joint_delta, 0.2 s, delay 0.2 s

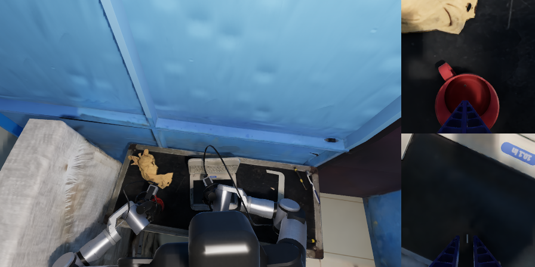R joints -45 -33 64 -103 -30 75 -37, 342 -52 28, 33 14 -93, 39 -92 0, 17. L joints -6 63 -31 -126 34 61 60, 309 244 71, 40 -16 -90, -38 -92 -1, 2. Camera 56 25 1299, 47 -3 -88, -6 -100 0

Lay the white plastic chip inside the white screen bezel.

R511500506503511492500499 L498471480546478468515498
